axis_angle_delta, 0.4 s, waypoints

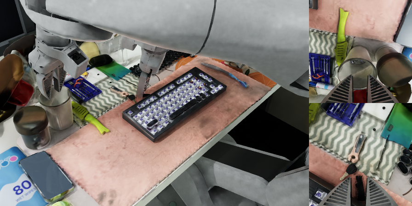R 576 81 25, 19 12 -97, 54 -84 0, 30. L 633 344 128, 31 5 -95, -27 96 -3, 29. Camera -95 594 723, 57 -48 -67, -64 -77 0

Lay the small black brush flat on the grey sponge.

right position: 0.0 0.0 -0.6; rotation: -0.50 0.05 0.87 0.2; gripper: 3.1
left position: -0.5 -0.3 1.7; gripper: 3.0
